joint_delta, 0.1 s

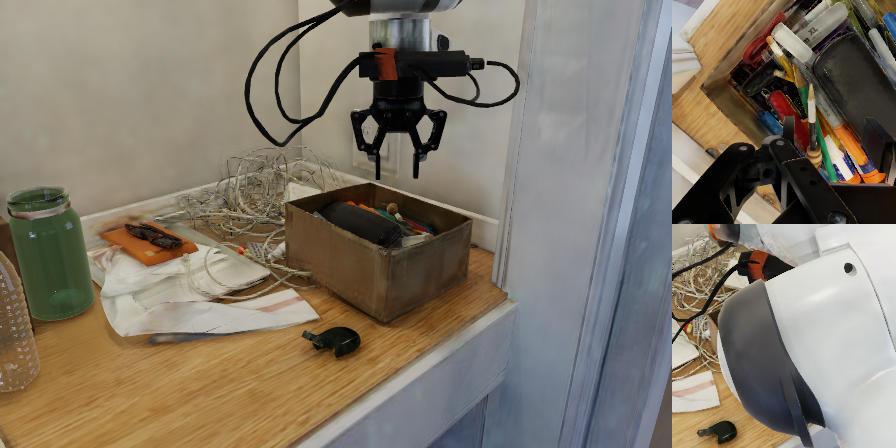R joints -6 35 -22 -91 13 118 18, 612 -273 170, -7 8 -99, 75 66 0, 54. Camera 141 387 424, 62 -69 -39, -74 -67 0

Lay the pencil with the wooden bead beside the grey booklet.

R472561510584509466475500
